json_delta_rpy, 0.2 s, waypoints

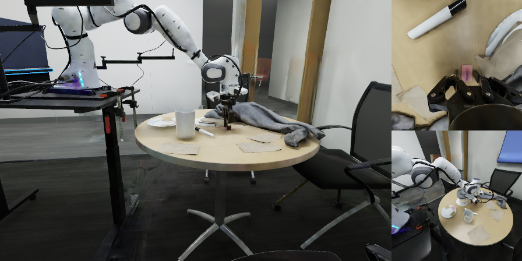R 730 -60 10, -1 0 -100, -17 99 0, 52. Camera 618 -1175 332, -4 95 -29, 100 4 0

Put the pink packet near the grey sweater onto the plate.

{"arm": {"position": {"x": -0.2, "y": 0.0, "z": 0.0}, "rotation": {"roll": 0.0, "pitch": -0.1, "yaw": 0.3}, "grip": 0.55}}
